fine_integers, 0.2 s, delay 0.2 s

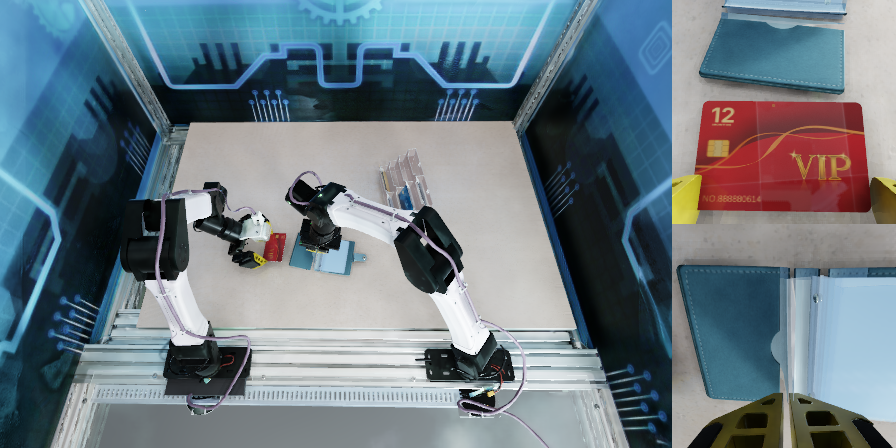R 282 58 49, 2 16 -99, -15 -98 -16, 3. L 300 199 27, -5 -70 -71, -100 8 -1, 84. Camera -159 -6 953, 50 1 -87, 1 -100 -1
28185,5773,4889,-29687,2258,-81,289,30046,19868,2734,16828,-18214,7010,8436

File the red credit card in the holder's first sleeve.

27967,5170,6255,-29659,2256,-87,0,30046,19852,2721,16815,-18220,7018,7354
